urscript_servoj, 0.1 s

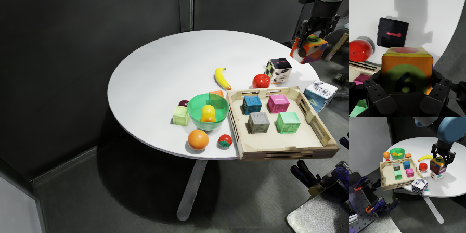R joints -211 -65 100 -125 -90 -21, 584 -198 191, 0 0 -100, -18 -98 0, 76. Camera 142 553 587, 65 -26 -71, -44 -89 -8
servoj([-3.6888, -1.1299, 1.7460, -2.1873, -1.5689, -0.3612])
rq_move(26)

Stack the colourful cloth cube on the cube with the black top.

servoj([-3.6060, -1.0115, 1.5627, -2.1209, -1.5689, -0.0964])
rq_move(146)
